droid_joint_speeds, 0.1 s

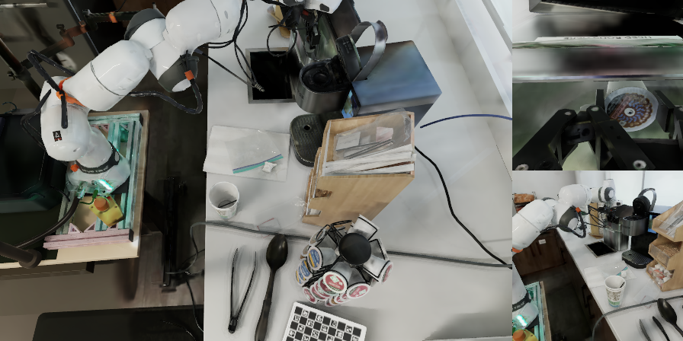R joints 14 57 28 -40 -26 101 26, 745 342 168, 14 4 -99, -9 100 3, 49. Camera 473 -572 1002, 4 45 -89, 100 -8 0

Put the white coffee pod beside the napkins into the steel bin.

[0.01, 0.13, -0.06, 0.01, 0.02, 0.11, -0.04, 0.89]
